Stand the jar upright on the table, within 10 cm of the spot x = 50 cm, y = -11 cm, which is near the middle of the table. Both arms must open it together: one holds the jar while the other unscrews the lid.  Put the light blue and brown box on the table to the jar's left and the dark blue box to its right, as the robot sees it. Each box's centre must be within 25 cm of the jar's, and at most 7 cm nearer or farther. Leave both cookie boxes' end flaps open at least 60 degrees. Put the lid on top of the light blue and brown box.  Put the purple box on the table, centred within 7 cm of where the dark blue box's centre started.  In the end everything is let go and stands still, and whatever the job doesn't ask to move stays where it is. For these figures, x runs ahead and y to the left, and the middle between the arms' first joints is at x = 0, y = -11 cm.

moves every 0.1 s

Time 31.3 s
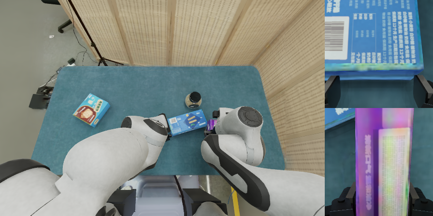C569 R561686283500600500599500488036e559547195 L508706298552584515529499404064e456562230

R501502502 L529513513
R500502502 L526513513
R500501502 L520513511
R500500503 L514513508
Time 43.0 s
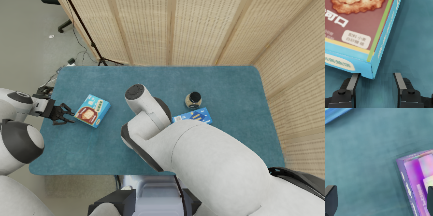C569 R491690299518598490476494403077e533558226 L367710316560580493489499401028e397587253

R524497522494515490500 L500500484500501503500
R528496525494517489500 L499499483500501504500
R522496519495513492500 L499499485500501504500
R525495523494514491505 L498498483500501504500
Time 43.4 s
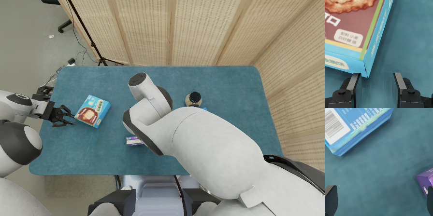C569 R497688305525596484463494407077e532560230 L367710314560580493489500401028e398586252

R527494525493517490505 L498496481500501504500
R521496519494513492500 L498497483500501504500
R523496523494515491500 L498494482500501504500
R526495525493517490500 L498492481500501504500
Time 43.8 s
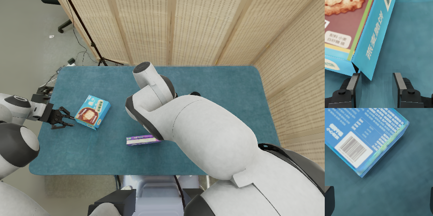C569 R506686312531592476448495415082e531565236 L367709310560580494490500401028e398583250

R520496519494513492500 L498493483500501504500
R523495523494514491500 L498490483499502504500
R526495525493517490500 L498488483499502504500
R520496519494513492500 L498490485499502504500
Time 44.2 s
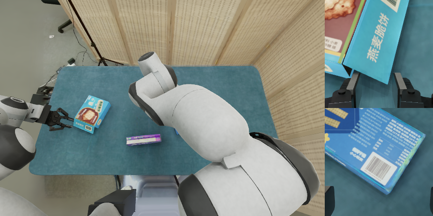C569 R514684319536588468435498424082e530570242 L367707308560580495490500400028e399581249

R522496524494515492500 L499488486499502504500
R524495526493517492500 L500486486499502504500
R518496520493514494500 L501488488499502503500
R509499514495509497500 L500487491499502503500
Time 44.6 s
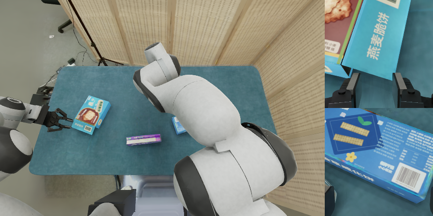C569 R522682326539583460425503434082e530577248 L367704306560580495490501400028e399578247

R500502506496505500500 L498486493499502503500
R495501499496503502500 L493486497499502503500
R494500496496502503500 L488486500498502503500
R494498495496502503500 L484485507498502503515
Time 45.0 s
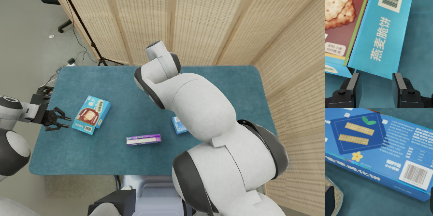C569 R522683327539582458424503435082e529579251 L366701307559581496490502401030e400577246

R494499496497501503500 L481485512497502503515
R496500498498501503500 L482488512497501502512
L485492512497501502540
L488496511496501502540
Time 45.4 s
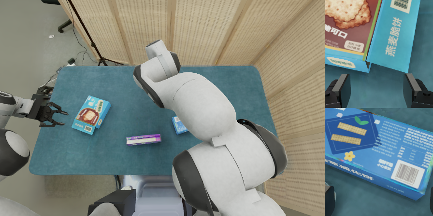C569 R520682326537582456423501437082e529580251 L363695311559581496489503401051e399577246

R502501500 L490499510496501502539
L491501509496501502530
L492501509496501502522
L493501508496500502513
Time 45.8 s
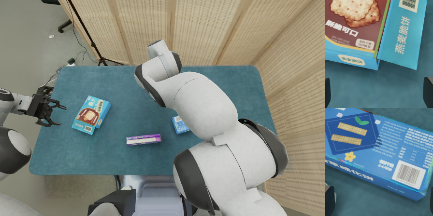C569 R521683326536582456423500437082e530580251 L362694314558581496489503401082e399578247

L493501508496500502505
L493501508496500502500
L494502506496501502500
L494503504496501502500
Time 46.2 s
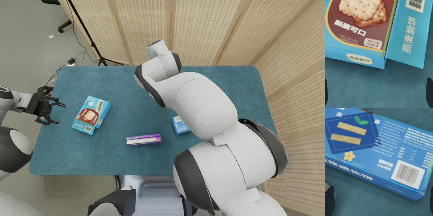C569 R521683326536582456423500436082e530580251 L362693316558581496489503401085e399579247

L495504502496501502500
L495505500496501502500
L495505499496501502500
L495505499496500502500
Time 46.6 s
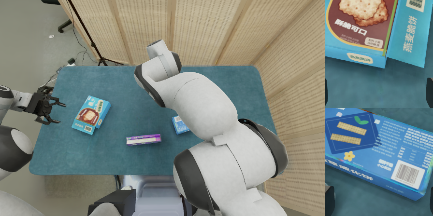C569 R521683326536582456423500436082e530580251 L361693317558581495489502401085e398580248

L495504500497500501500
L497503500
L498502500
hold
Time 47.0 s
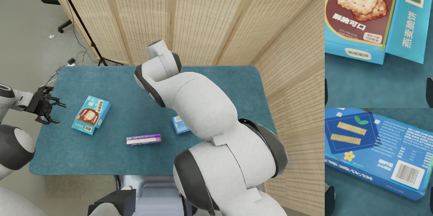C569 R521683326536582456423500436082e530580251 L361694317557582493489499401085e398581249

hold
L499498499
L499498499
hold
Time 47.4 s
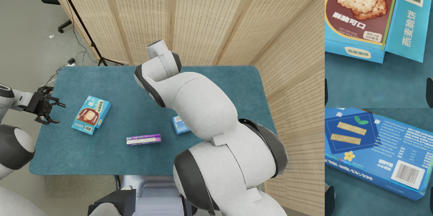C569 R521683326536582456423500436082e530580251 L360694317557582493489499401085e398581249

hold
hold
hold
R495513500500500499474 L507507511500505501500
R490526500500500499474 L514515522501509502500
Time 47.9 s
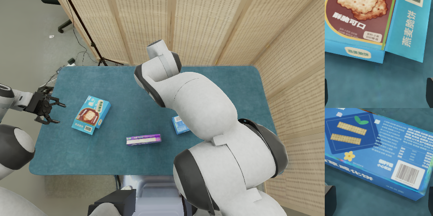C569 R521683326536582456423500436079e530580251 L360694317557582493488499401085e398581249

R486539501500500499477 L519524532501513503500
R487537501500501499486 L516523528501511503500
R486543501500502499467 L514528530501512504500
R485545502500503500472 L512531531501513504500
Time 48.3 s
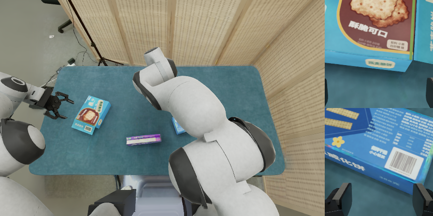C569 R518693325537582456424500435049e527584254 L367699325555582486477499403085e399587254

R483546503501503500475 L511532533502513504500
R485542502501503500484 L510535527502511504500
R488536501501503500493 L509538519502508503500
R491530499 L509531510502505503500
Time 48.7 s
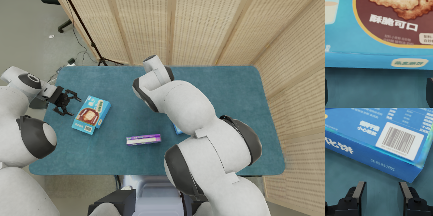C569 R515704325537582456424499435028e525590256 L372707331552583481469498405085e400594258

R494526497 L510523504502504502500
R495521496 L514513500503502502500
R496519494 L518506497503502502500
R497515492 L529503491503499502500
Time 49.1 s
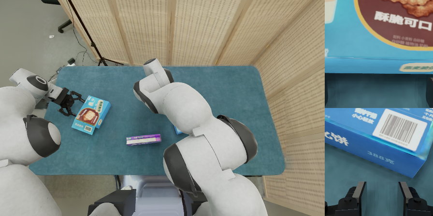C569 R515708325537582456424500435028e525592257 L375712331551584480467497405085e401596259

R498512490 L540500485503496502500
R498509490 L543497482503494501500
R498507490 L549494480503492500500
R498505489 L553494478502491500500
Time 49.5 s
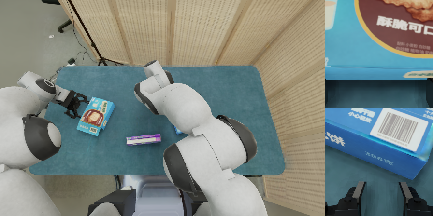C569 R515710323537582456424499435028e525592257 L385713328551584482470498405085e406589258

R498504489 L550494479502491500500
R496502488 L552495478502490500500
R494501486 L553495478502489501500
R493500486 L548495479502489501500
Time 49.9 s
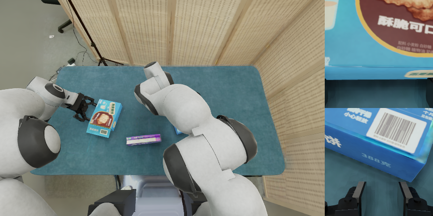C569 R515711322537582456424500435028e525592257 L397713324552584486477498403085e411582255

R491500485 L543495481502491501500
R491500485 L537494483502492501500
R490500483 L532495486502494501500
R490500482 L530495488502495501500
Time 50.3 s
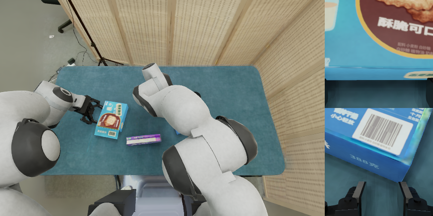C569 R513711320537582456424500435028e524590256 L407713321553584489482498402085e415577252

R489500480 L523496491502496501500
R487500479 L516496493502497501500
R488499479 L505494495502497501500
R488499480 L496491497502497501500
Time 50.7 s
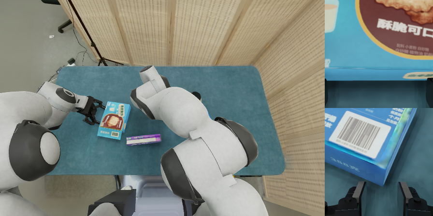C569 R510711316537582456424499435028e523589254 L410712320553584489482498402085e416575250

R489499480 L492482498502497501500
R490499481 L488472498502497501500
R490499481 L487462497
R490499480 L487455495
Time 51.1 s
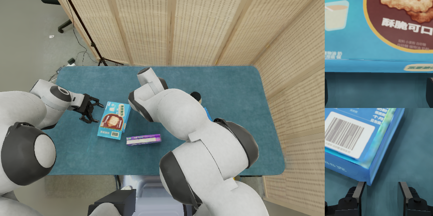C569 R508711314537582456424500435028e522587253 L407706322553585491484500401085e416573248

R488498479 L492464494
R487497479 L496477493
R487495479 L500489492
R487493479 L502498491
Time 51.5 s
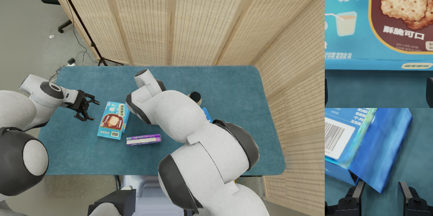C569 R505710311537582456424500435028e522585251 L405698322553585492485501401085e416569245

R488490480 L502500490
R489487481 L502500491
R490485482 L501499492
R492483482 L501497495
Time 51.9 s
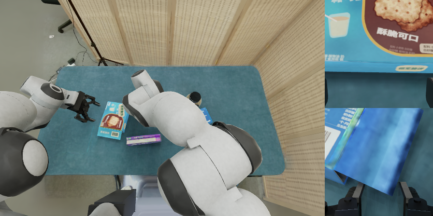C569 R502707308537582457424500435028e521583249 L405699320553584491485499401085e416569244

R495481482 L500497497
R497480482499503499500 L499497500
R499481485499503499500 L499499501
R499483488499503499500
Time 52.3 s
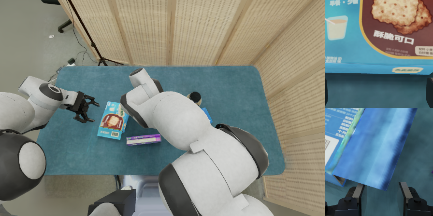C569 R501702308536583457424500435028e522580247 L405698320553584492485500401085e416568243

R498486495499503499500 L500503501
R497488502499503499500 L500503501
R499487510498503498517 L500503501
R501486517498503499517 L499502502
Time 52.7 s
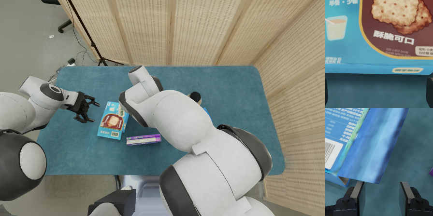C569 R501698309537583457424500435035e522579247 L406698320552585492485500401085e416568243

R502489518499502499515 L499501502
R505493517499502499540 L499501501
R507497514498501499540
R508499512497501499537
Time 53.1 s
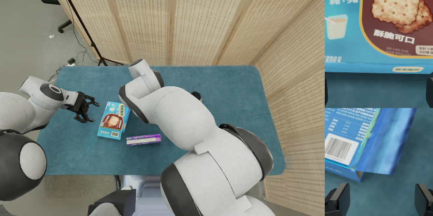C569 R501694313536583458423501436056e523579247 L405698320552585492485500401085e416568243

R508499511497500499528
R508499510497500499520
R507499510498500499512
R507499509
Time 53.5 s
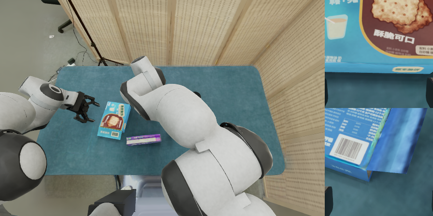C569 R504693316536583457423501437085e523580248 L405698320552585492485500401085e416568243

R507499509
R506500507
R504502505
R503503503
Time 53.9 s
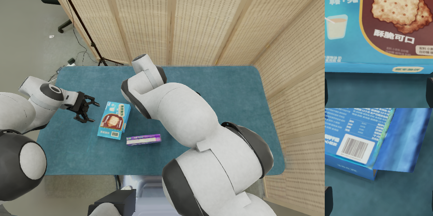C569 R504692317536583457422501437085e524580249 L405698320552585492485500401085e416568243

R503503503
R503503502
R503503502
R503503503
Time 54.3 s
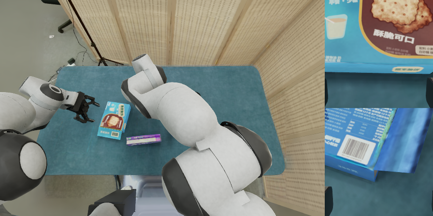C569 R505692317536582456422501437085e524581249 L405698319552585492485500401085e416568243

R502503502
R500502502
hold
hold
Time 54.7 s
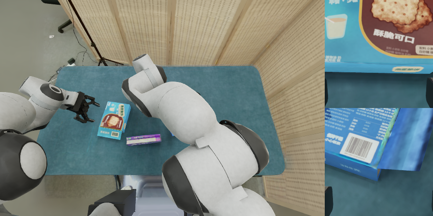C569 R505693318537582456423500437085e524583251 L405698320552585492485500401085e416568243

R499498499
R500498499
hold
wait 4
R512494506503498504500
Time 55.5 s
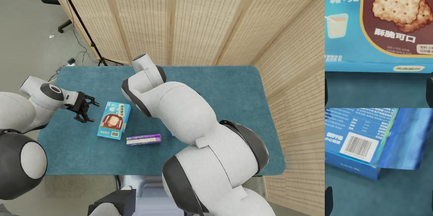C569 R505693318537582456423500436085e524582250 L405698320552585492485500401085e416568244

R524489513507495508500
R532485517509493511500
R539482518511492513500
R541480516511492514500
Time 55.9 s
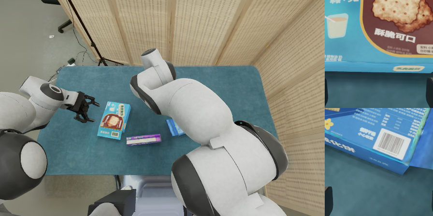C569 R513690326531588464427498432085e530577249 L405698320552585492485500401085e416568244

R539481512511492513500
R538482511512491513500
R537483511512490513500
R535485510512491512500
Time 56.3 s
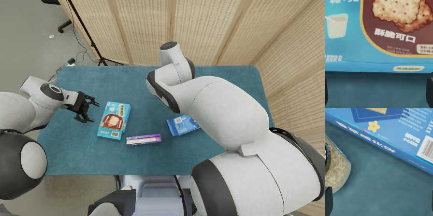C569 R525684333523594476433497426085e538569244 L405698320552585492485500401085e416568244

R536484510512491513500
R535484510512491513500
R532485509511492513500
R521489504508495511500
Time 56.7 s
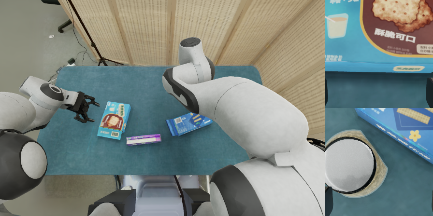C569 R536679338514598488440499420085e544564240 L405698320552585492485500401085e416568244

R516491503507496510500
R511493502506496509500
R510494503506496509500
R509495502506497508500
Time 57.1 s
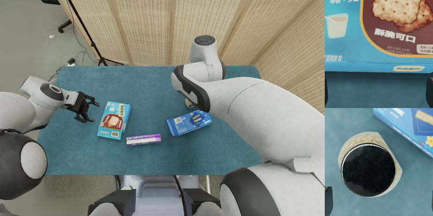C569 R541677341508599493444499417085e547562238 L405698320552585492485500401085e416568244

R508496501505498507500
R507496500505498506500
R505496499505499506500
R504496499505499506500
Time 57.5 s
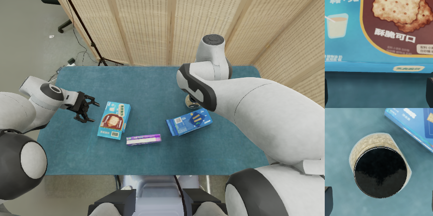C569 R545676343505600496446500416085e549562237 L405698320552585492485500401085e416568244

R504496499504499506500
R503497499504499506500
R501498498503500505500
R499499497503500504500
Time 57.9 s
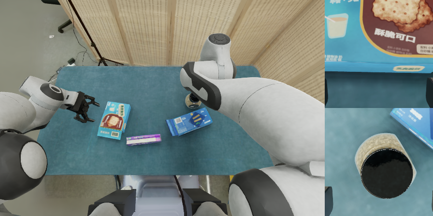C569 R547675344503600498447500415085e550561237 L405698320552585492485500401085e416568244

R497500496502500503500
R496500495502500503500
R496500495502501503500
R497500495502501503500
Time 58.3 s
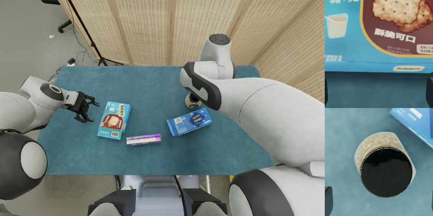C569 R546675343502600498448499415085e550561236 L405698320552585492485500401085e416568244

R498500496502501502500
R499499496
R500499498
hold
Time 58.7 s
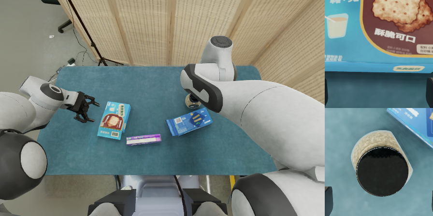C569 R546675342500600500447500415085e550560235 L405698320552585492485500401085e416568244

hold
hold
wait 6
R500503501500508500500
R500506501500515500500
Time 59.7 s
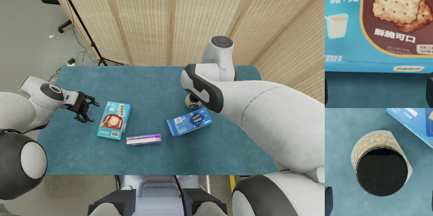C569 R546674342500600500445500417085e550560235 L405698320552585492485500401085e416568244

R500508501500522500500
R498510501500525500500
R497516501500526499500
R496522501500525499500
